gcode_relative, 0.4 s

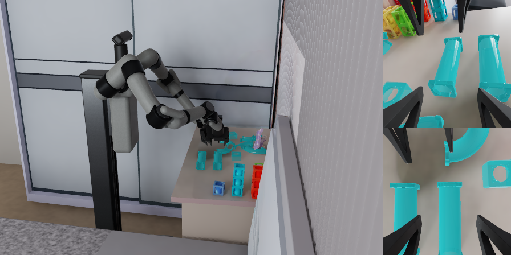R 431 55 111, 0 50 -87, 100 1 0, 60. L 401 149 80, 23 -92 -30, -97 -18 -19, 59. Camera 480 -1755 855, -9 93 -34, 100 10 0

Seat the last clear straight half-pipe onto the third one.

M2
